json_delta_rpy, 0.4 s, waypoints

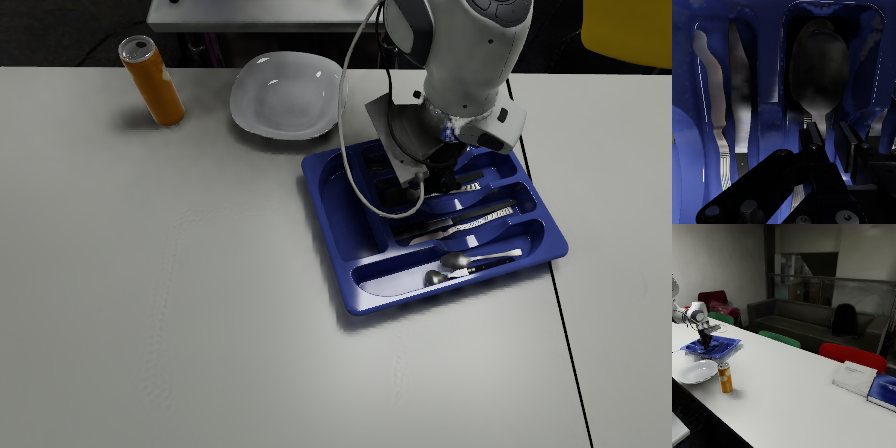R 565 237 30, -2 -1 -100, -95 -31 2, 17. Camera 946 89 627, -46 0 -89, 0 100 0

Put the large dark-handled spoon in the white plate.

{"arm": {"position": {"x": 4.7, "y": 1.6, "z": -8.1}, "rotation": {"roll": 0.3, "pitch": -1.0, "yaw": 1.0}}}
